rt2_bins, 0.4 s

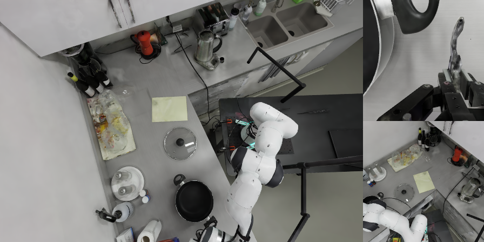R 407 633 113, 0 -1 -100, -34 94 -1, 16. Camera 506 283 1322, -1 -31 -95, -100 4 0

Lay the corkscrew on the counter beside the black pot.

0 128 128 95 128 128 128 255
